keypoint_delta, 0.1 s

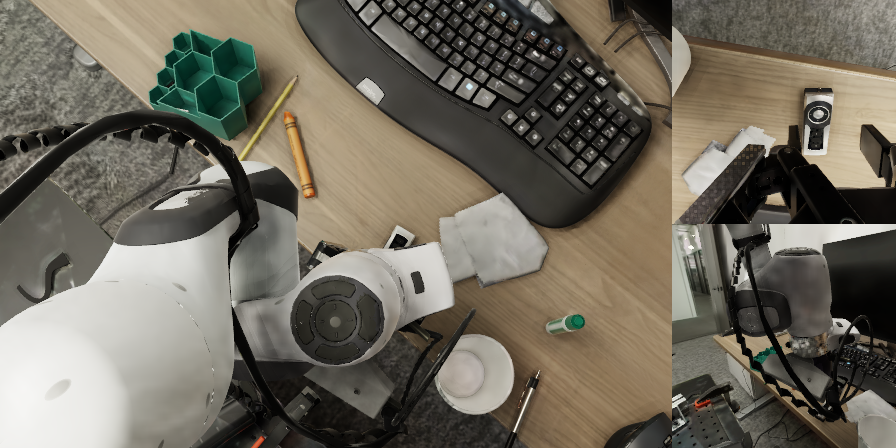R 47 971 119, 14 97 21, -86 1 52, 49. Camera 1052, 0 98 18, 100 0 0

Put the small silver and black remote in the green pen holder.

R506518504506500500497500503
